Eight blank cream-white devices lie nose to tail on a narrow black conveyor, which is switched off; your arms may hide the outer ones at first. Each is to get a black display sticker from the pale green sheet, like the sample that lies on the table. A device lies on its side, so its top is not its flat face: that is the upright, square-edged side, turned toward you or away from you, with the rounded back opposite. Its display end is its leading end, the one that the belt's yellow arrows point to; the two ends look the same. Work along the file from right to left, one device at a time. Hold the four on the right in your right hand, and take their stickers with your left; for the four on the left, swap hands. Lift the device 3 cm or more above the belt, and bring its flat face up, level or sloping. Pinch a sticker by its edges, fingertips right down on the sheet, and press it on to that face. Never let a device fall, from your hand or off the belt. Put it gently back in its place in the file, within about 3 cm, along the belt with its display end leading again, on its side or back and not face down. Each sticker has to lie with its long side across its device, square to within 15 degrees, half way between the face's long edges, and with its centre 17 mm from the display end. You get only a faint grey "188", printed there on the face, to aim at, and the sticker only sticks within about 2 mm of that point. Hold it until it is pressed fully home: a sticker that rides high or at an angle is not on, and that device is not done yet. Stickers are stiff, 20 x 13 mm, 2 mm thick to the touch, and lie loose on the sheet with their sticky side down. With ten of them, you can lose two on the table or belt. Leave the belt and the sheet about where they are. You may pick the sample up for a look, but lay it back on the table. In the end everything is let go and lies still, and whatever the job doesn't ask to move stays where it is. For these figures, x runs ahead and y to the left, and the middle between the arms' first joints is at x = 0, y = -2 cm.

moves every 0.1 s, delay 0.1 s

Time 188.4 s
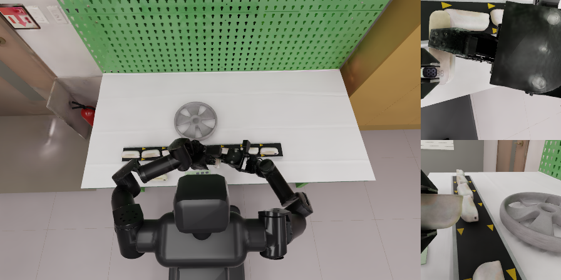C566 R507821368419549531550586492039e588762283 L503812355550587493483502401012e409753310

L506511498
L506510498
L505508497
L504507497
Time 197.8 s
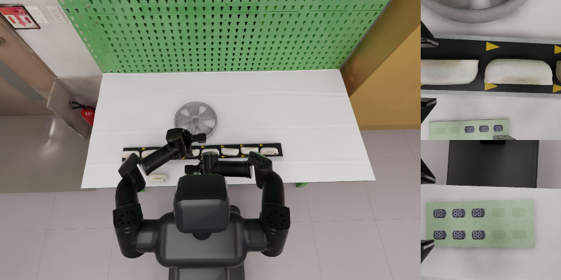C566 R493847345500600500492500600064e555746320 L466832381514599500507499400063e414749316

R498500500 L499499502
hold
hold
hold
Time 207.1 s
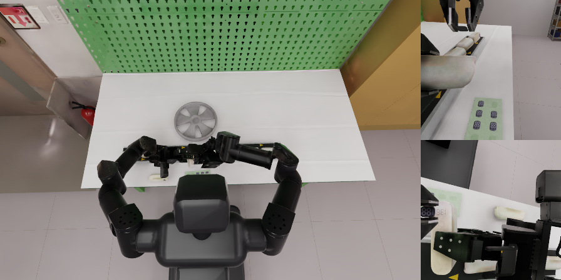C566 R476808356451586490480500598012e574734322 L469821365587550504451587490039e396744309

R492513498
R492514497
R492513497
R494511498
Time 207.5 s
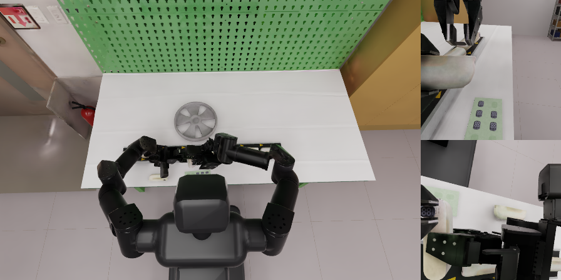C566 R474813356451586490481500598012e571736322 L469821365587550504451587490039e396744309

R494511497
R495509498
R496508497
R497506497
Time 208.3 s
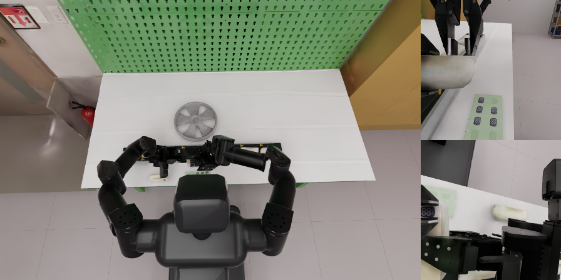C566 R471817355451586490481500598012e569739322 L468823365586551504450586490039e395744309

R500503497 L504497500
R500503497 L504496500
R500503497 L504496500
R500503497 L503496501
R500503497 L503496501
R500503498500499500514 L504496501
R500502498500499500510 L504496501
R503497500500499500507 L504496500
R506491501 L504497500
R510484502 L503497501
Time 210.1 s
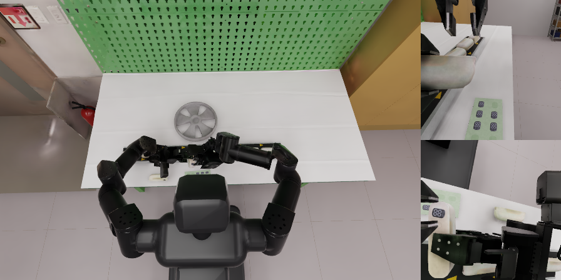C566 R476809355451586489479500598020e574734322 L469821365587550504451587490039e396744309

R501498501
R501498501
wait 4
R499502500499503500500
R499503500498505499500
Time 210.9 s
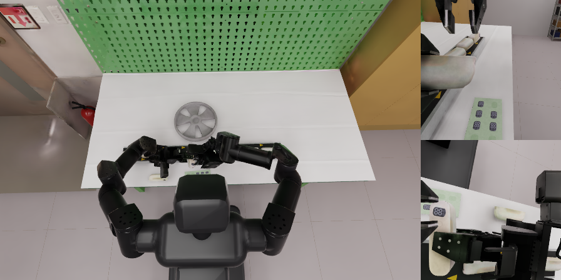C566 R477808356451586490481500598020e574734322 L469821365587550504451587490039e395744309

R497507498496507499500
R494508497494509499500
R494511496495508499500
R492511496496506500500
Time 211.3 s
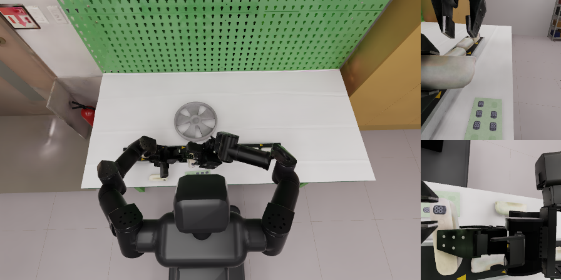C566 R476811356451587491493506600020e572736322 L469821365587550504451587490039e395744309

R493511496497503500500
R493511497
R493510497
R493510497
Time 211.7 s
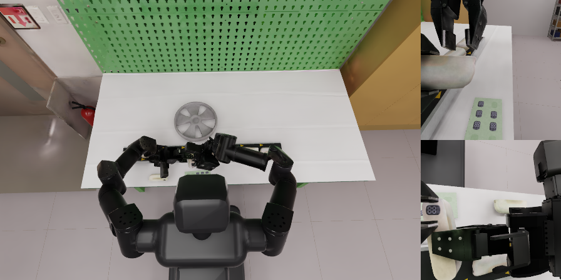C566 R474814356451587490496509600020e569739321 L469821365587550504451587490039e395744309

R495508497
R496507498
R498504498
R499503498
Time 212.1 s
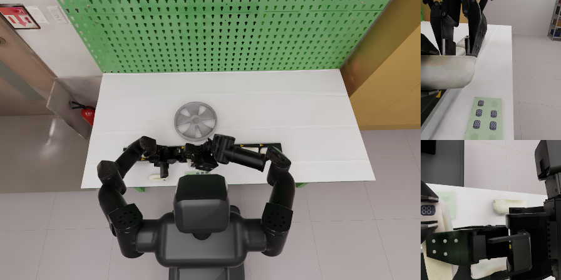C566 R472816355451587490496509600020e568740321 L469822365587550504451586490039e395744309

R499503498
R499503498
R499503498
R499502498
R500502498 L501499501
R500501499 L501498501
L501498501
L501498501
R500501499500500500481 L501498501
R500501499500500500481 L501498501
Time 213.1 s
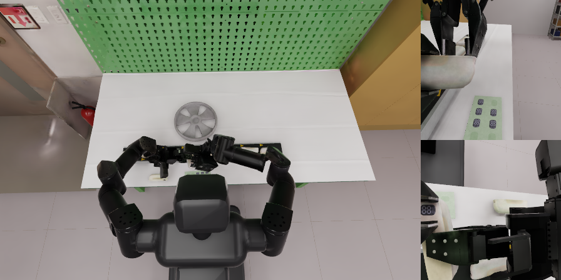C566 R472816355451587490496509600013e568740321 L469822365586550504450586490039e395744309

R500501499500500500489 L502498500
R500500500500500500490 L502498500
R501500500500500500490 L502498500
R501500500500500500490 L502498500
L502498500
L502498500
L502498500
L502498500
R503495501 L502498500
R507490501 L502498500
R511482503501499500490 L501499501
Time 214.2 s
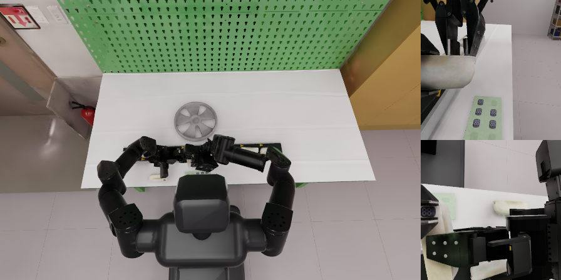C566 R473815354451587490495509600012e569739321 L470821365587549503451587490039e396744309

R513476504502497500490 L498502501
R511479504504493501490 L494506501
R508485505506490502490 L493507501
R507492506506492501490 L495505499
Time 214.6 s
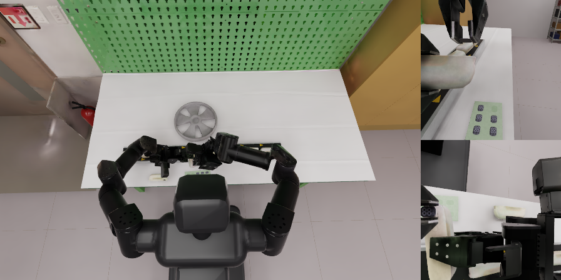C566 R476809354451586489485505599012e573736322 L470820365587549504452587490039e396744309

R504494506505495500490 L497504499
R502496504503497500490 L498503499
R501497504 L499502499
R501497504
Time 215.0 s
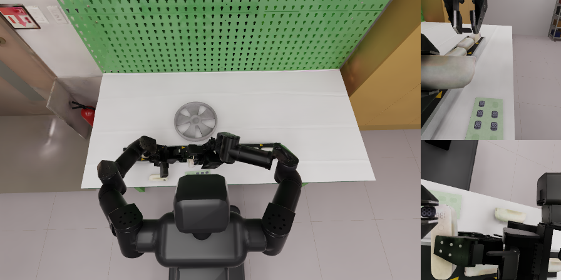C566 R477808355451587489480501598012e574734322 L469821365587550504451587490039e396744309

R501497504
R501497504
R501497503
R501498503
R501498502
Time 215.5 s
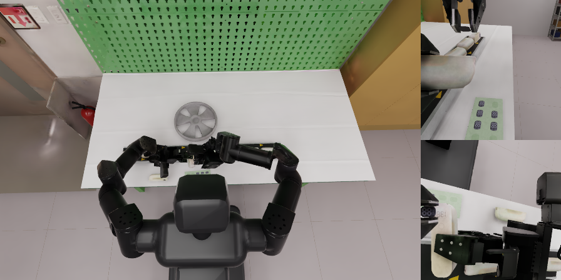C566 R477808355451587490480501598012e574734322 L469821365587550504451587490039e396744309

R500498501
R500499501
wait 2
R499502500
R497505500501499500490
R493510499501498500490
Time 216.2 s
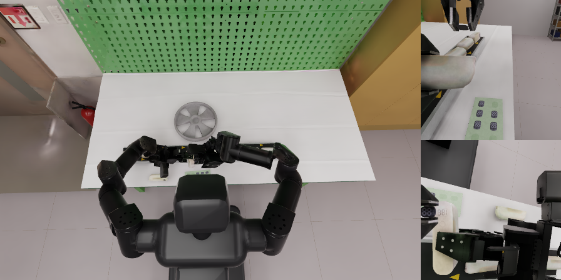C566 R477808356451587491480499598012e574734322 L469821365587550504451587490039e396744309

R491515497501497500490
R491515496
R491513496
R492512496
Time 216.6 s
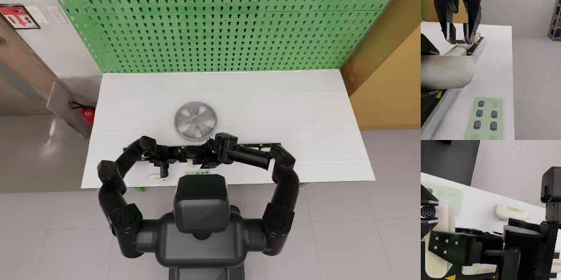C566 R474813356451587491478498598012e571736322 L469821365587550504451587490039e396744309

R493511496
R494510495
R495509496 L502498499
R496507496 L502498499
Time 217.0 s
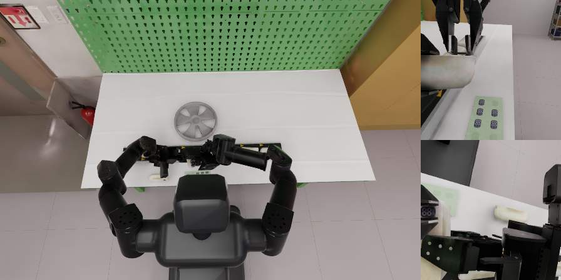C566 R472816355451587490478498597012e569738322 L469822365586550504450586490039e396744309

R497505497
R498504498 L502498501
R498504498 L502497501
R498503498 L502497501
R499503498 L503497500
R499503498 L503497500
R499503498 L503497500
R499503498 L503497501
R499503498 L503497501
R499503498500500500514 L503497500
R499502498500500500510 L503497500
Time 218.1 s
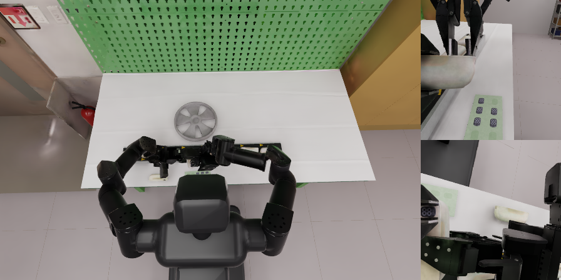C566 R472817355451587490478498597013e569738322 L469822365586551504450586490039e396744309

R502497500500500500507 L503497500
R505491501 L502497501
R509484502 L501498501
R511480502 L498501501
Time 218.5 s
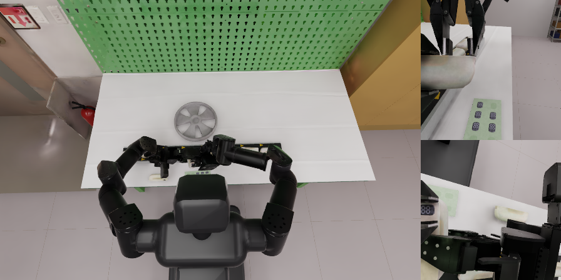C566 R473813355451587490477499597020e571737322 L470821365587549504452587490039e396744309

R510483503 L496503501
R509488503 L496503501
R505494501 L497502501
R502498500 L498501500
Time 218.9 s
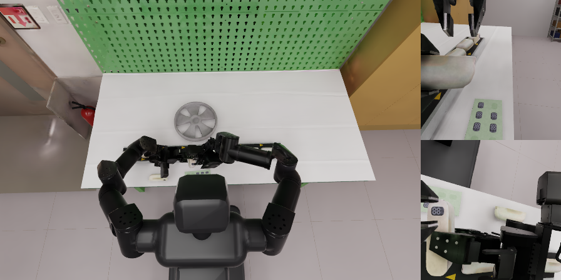C566 R477808356451587491478498597020e574734322 L470821365587549504451587490039e396744309

hold
hold
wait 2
R504504499500500498500 L500501501498497502490
R509509498500501496500 L500502502497495503490
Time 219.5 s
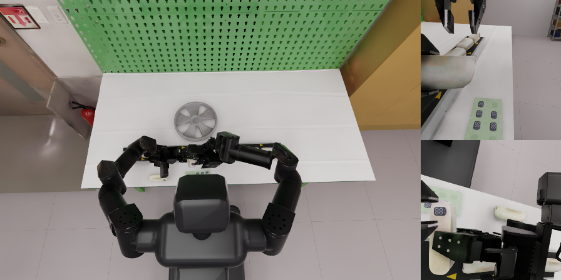C566 R477809356452587490478499598020e574734322 L469822365586551504450586488039e395745308

R519519495501502491500 L500502504493490505490
R526527493501503487500 L500504506490485507490
R533533490501504484500 L500505507487480510490
R536536490502504483500 L500507507484477512490
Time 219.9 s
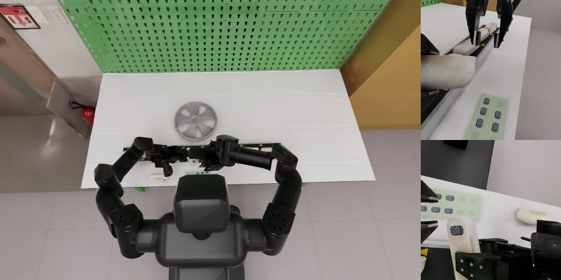C566 R488819354467594494483500599020e574734322 L468823369577562514445576465039e391746304

R536538488502504482500 L501506506482474513490
R535538488501504482500 L501507507481472515490
R529534488500503485500 L503506507480470515490
R524529490501502487500 L505504508479470515490
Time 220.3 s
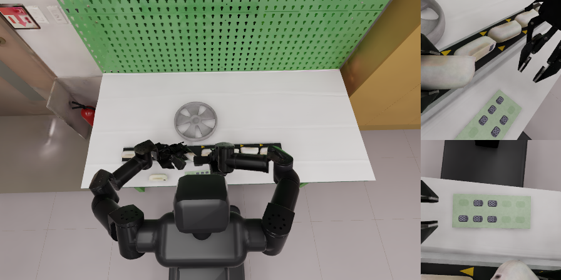C566 R503833351491600499489500599020e572737322 L465827374552582522455548425039e390749300

R515520493501501491500 L507503508480471514490
R507512494500501495500 L508502511481471514490
R502505498 L507502511483474513490
R500503498 L506502512486477512490
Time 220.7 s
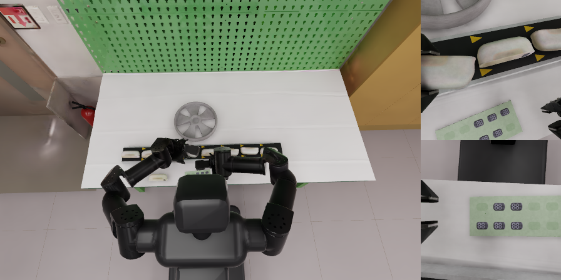C566 R508838350500600500491500600020e569739322 L466830378527596511486515402039e401753305

R499502499 L502507510488482510490
L503510509491486508490
L501515505494491505490
L501518502497495503490
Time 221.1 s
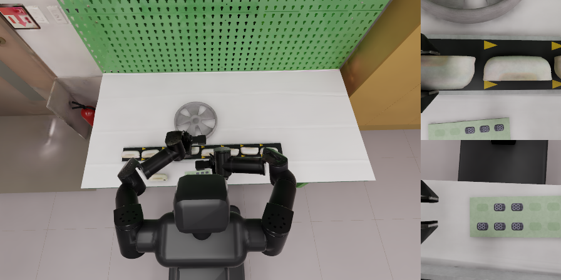C566 R508839349500600500491500600020e569739321 L466834381514599502505501400039e415753312

L500520500498498501490
L501521498
L501520497
L501518497
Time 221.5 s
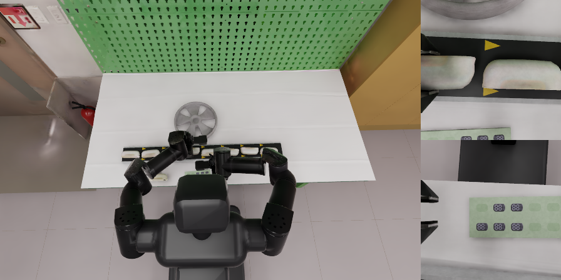C566 R508839349500600500491500600020e569739321 L465841382513599501507500400039e420754313

L501512497
L501508497
L501505498
L502503498
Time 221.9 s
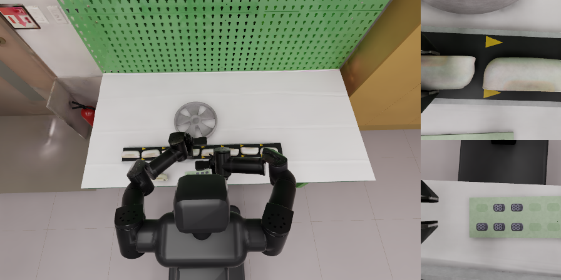C566 R508839349500600500491500600020e569739321 L465844382513599501507500400039e422755313

L501502497
L501502497
L501502497
L501502497
L501502497
L501502497
L501502497500499500526
L501502497500499500526
L501502497499500500523
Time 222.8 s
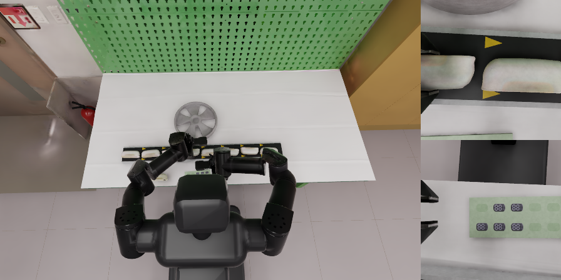C566 R508839349500600500491500600020e569739321 L466845381513599501508500400056e423755313

L500499500500500500508
L500499502
L500499502
hold
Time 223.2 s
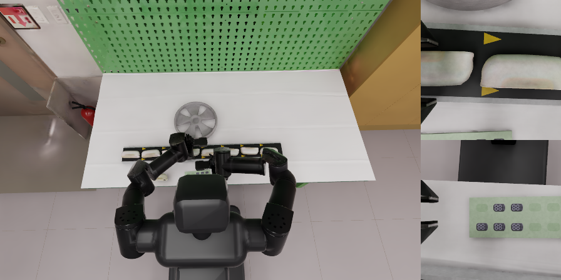C566 R508839349500600500491500600020e568739321 L466845381513599501508500400063e422755312

hold
R499500501 L500499501
R498501501 L500499500
R489506504 L500491500
R480510506 L499483500
R471512507 L497475502
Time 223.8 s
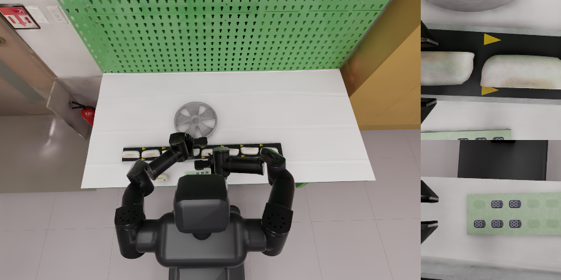C566 R505841351500600500492500600020e564741322 L466842380513599501508499400063e420754313

R466514508 L495471502
R470512507 L483476502500499502500
R475509504 L473484502500499503500
R485505501 L461493502500498504500
